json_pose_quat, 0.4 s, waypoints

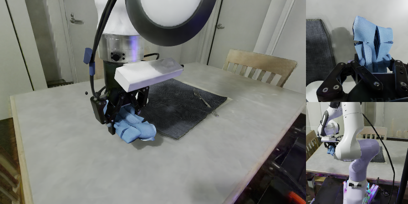R 473 357 65, 0 0 -100, -9 100 0, 62. Camera 186 518 314, 66 -58 -48, -63 -77 7
{"arm": {"position": [0.473, 0.357, 0.065], "rotation": [0.002, 0.043, -0.999, 0.002], "gripper": 0.062}}

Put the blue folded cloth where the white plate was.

{"arm": {"position": [0.468, 0.301, 0.079], "rotation": [0.000, -0.167, -0.986, 0.000], "gripper": 0.023}}
